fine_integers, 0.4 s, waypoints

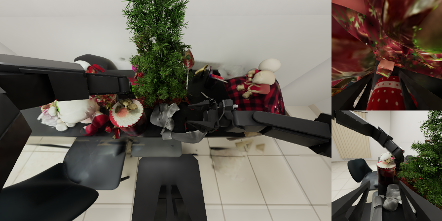R 385 -72 237, 18 98 0, 98 -18 0, 65. L 549 272 39, -10 20 -97, 26 -94 -22, 56. Base. Camera 220 22 559, 49 0 -87, 0 -100 0
38524,-7239,23716,-13391,-11212,-13454,6521,54859,27204,3918,-28990,-3935,1003,5602,0,0,0

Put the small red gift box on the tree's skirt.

38495,-7208,23679,-13398,-11207,-13450,6672,54988,27533,3980,-28880,-3963,763,5658,-1,0,-3
